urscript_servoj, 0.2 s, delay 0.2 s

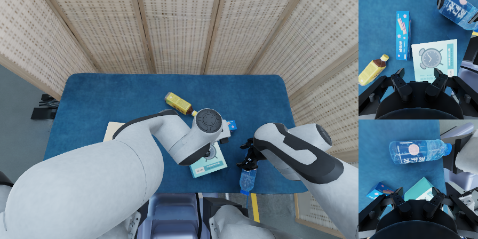R joints -7 -17 -12 -167 25 136 29, 284 -281 126, -8 39 -92, -91 34 23, 85. L joints -3 2 -43 -146 1 153 -17, 335 -100 149, 7 -8 -99, -96 -27 -4, 85. Camera 163 -1 857, 36 1 -93, 6 -100 1
servoj([-0.1218, -0.2885, -0.2153, -2.9113, 0.4319, 2.3650, 0.5042]) # right
rq_move(1) # right
servoj([-0.0516, 0.0267, -0.7486, -2.5397, 0.0207, 2.6659, -0.3000]) # left
rq_move(1) # left

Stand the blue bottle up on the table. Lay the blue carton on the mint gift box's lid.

servoj([-0.4146, -0.3867, -0.2186, -2.9550, 0.3268, 2.2892, 1.1581]) # right
servoj([-0.2252, 0.5054, -0.5996, -1.9510, 0.3861, 2.3444, -0.4473]) # left
